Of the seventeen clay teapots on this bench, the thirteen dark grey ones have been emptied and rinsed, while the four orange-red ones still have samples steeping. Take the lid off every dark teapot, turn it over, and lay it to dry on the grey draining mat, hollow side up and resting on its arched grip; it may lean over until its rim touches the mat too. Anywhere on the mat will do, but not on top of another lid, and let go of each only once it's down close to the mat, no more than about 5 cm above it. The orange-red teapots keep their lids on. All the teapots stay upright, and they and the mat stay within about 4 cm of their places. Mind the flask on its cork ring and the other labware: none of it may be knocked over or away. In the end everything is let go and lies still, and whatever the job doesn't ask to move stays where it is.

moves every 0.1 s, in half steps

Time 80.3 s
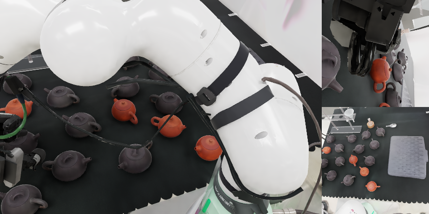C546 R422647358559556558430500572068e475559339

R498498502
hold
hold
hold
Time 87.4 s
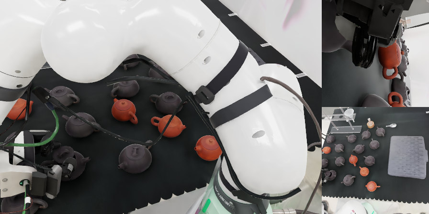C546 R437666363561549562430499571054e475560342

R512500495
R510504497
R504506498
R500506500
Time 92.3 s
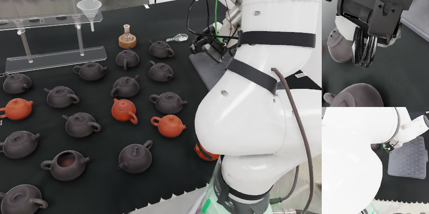C546 R540655488433567531537493593054e549537387

R554588621493498531490
R529586592494494521490
R511580567497492512490
R494566543499492508490
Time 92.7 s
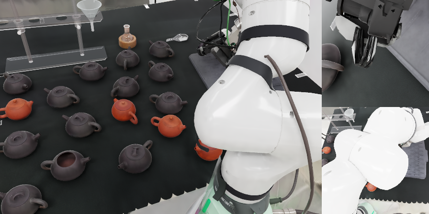C546 R549668500428562531539498592054e557555400

R484552526499492506490
R479536512499492506490
R481524506499492506490
R482514504499494506490
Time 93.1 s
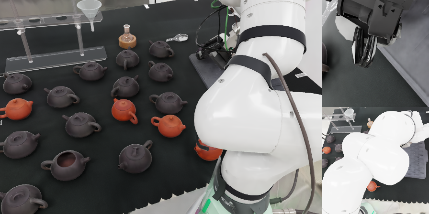C546 R549674503428563530538499592054e558561403

R484506502499494506490
R484504502499494506490
R484502500499494506490
R484504500499494506490
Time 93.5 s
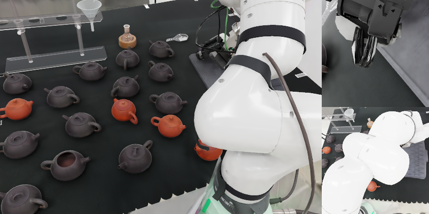C546 R549674503428563531538498592054e558562403

R484504498499494506490
R488506499499494506490
R492506499
R498504500
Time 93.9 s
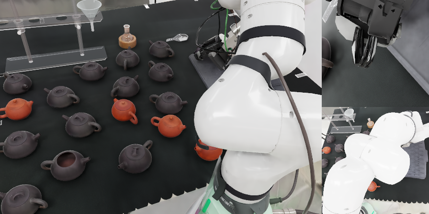C546 R547674503426561528536500593054e559564404

hold
hold
hold
R498498496
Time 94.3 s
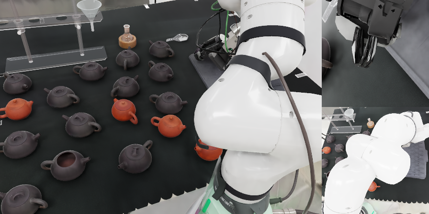C546 R547675503425560528536500593054e559565404

R498498496
R500498496
R500498496
R500498496
R500498496
R500498496
R500498496
R500498496
R500498496
R500498496
R500500496
R500500496
R500500496
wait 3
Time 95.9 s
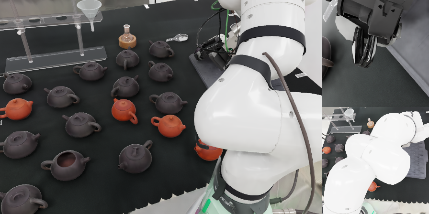C546 R547674503425560528535501594054e559564404

hold
hold
hold
R500502502500502498521
R500502502500502498521
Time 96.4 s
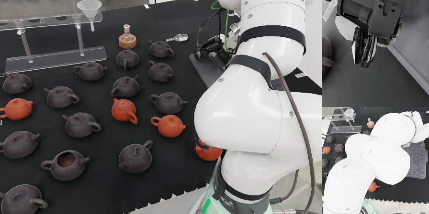C546 R547674503425560528535501594057e559564404

R500502502500502498516
R500502502500502498510
R502502502500502498507
R502502502500502500505
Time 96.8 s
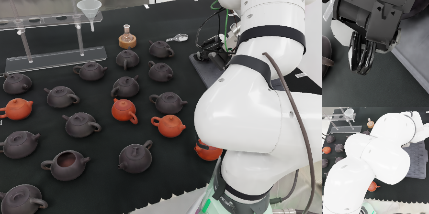C546 R547674503425561528535500594066e559564404

R502502502500502500505
hold
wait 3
R498488500
R498476500
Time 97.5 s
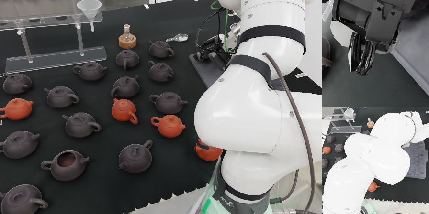C546 R547674503426561528536500593067e558563403

R486448497
R475424492500498500500
R444402482503494490500
R419390470504488479500
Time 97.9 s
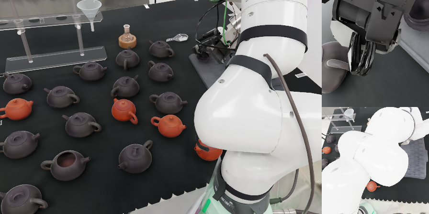C546 R543665503427561529535498594067e556556400

R387394457508480463500
R364400447513474448500
R347416441518468438500
R341430436519466432500
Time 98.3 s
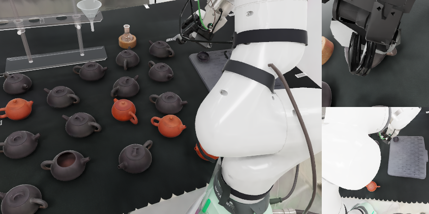C546 R523650498441577525520485597067e542540389

R345446437521466430500
R355460440521466430500
R366472447521466432500
R373480453521466432500
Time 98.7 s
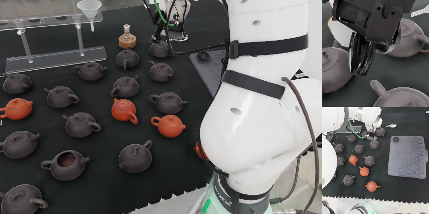C546 R497643489468591525494472596067e528530375

R373486460521466432500
R372490465521466430500
R364492469523464427500
R358494472523464425500
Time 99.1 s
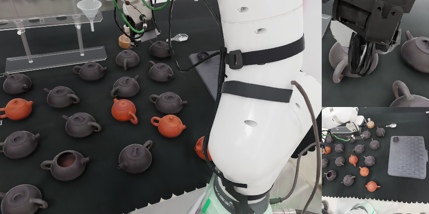C546 R477641481492595531469468589067e518529368

R353500479522464421500
R350510487524466419500
R349520495524466417500
R347528499526468419500
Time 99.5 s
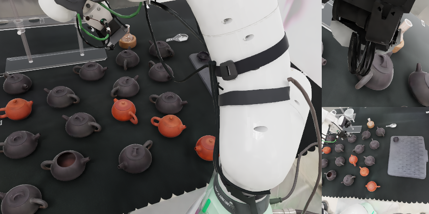C546 R451640470522587544438477575067e500538363

R354534505525470425500
R358536506525474431500
R380534510522480443500
R397532512517484454500
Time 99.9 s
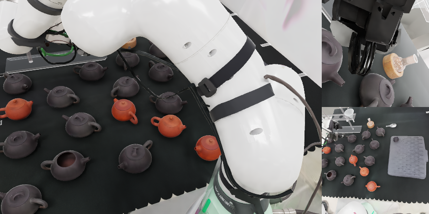C546 R430645466539572557423491563067e483557361

R427524517513488465500
R450514521507492473500
R474504523504496481500
R488496521503498488500
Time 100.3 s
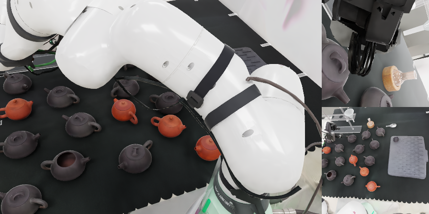C546 R422648466543566561420497560067e476572362

R498494518503498492500
R503494514501500492500
R505496512501500492500
R505498512499500492500
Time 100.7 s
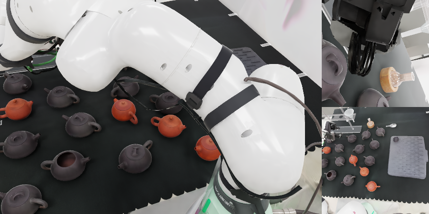C546 R422648467544565562420498560067e476574362

R501500512501500494500
R499502510
R497502508
R496500504
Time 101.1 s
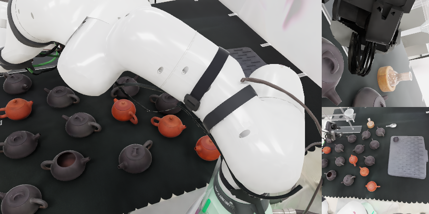C546 R423648468546564562420500560067e475577363

R498496502
R498494500
R500496498
hold
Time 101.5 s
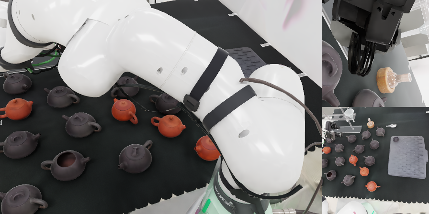C546 R422648468546563562420499560067e475578363

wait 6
R504500498
hold
hold
hold
hold
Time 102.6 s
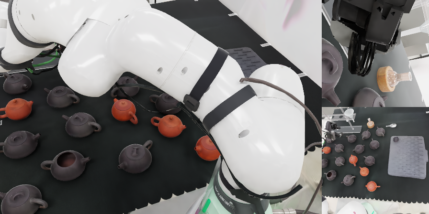C546 R423648468546563562420500560067e475578363

R498496498
R498498498
R496500498
R496502498
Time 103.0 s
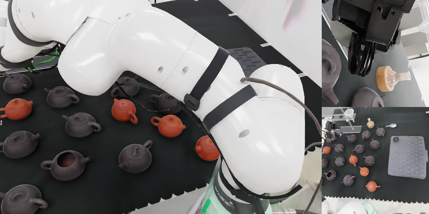C546 R423647468546564562420499560067e476577363

R496504498
R496504498
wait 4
R506508501
R514514501
